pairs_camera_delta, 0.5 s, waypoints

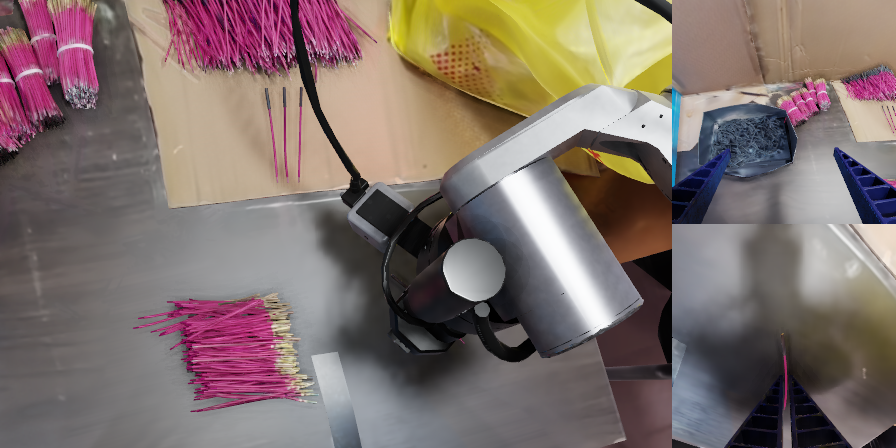R 89 75 723, -15 20 97, 66 -70 25, 8. L -290 44 440, -20 -70 69, 98 -8 20, 103. Camera 715, 15 -20 -97

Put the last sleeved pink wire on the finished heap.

R: position x=-2 y=+3 z=+0 rotation rx=-0.1 ry=-0.3 rz=-0.1 grip=-8
